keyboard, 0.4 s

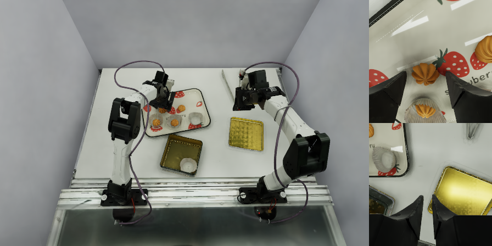R 241 784 538, -27 82 51, 96 21 17, 14. L -119 931 636, 11 93 36, 96 0 -29, 62. Camera 952, 0 86 50, 100 0 0

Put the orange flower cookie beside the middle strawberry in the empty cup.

L> a1 s1
